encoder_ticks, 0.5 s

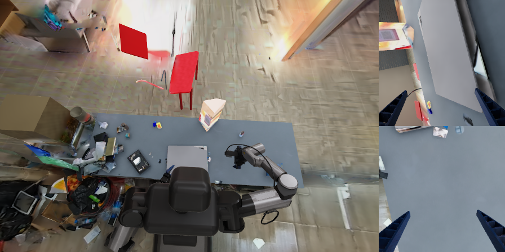R joints -45 -89 63 -104 88 -54 32, 310 -347 143, 2 17 -98, 99 -10 0, 100. L joints 43 27 -31 -122 -179 -6 1, 211 112 96, 76 -40 -52, -48 20 -86, 100. Camera 42 -33 1395, 38 2 -92, 5 -100 0
1536,1035,2769,860,3044,1430,2411,100,2536,2351,1697,657,7,1979,2054,100

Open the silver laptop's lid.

1532,1026,2762,886,3015,1417,2378,101,2559,2354,1687,717,6,2095,2090,101
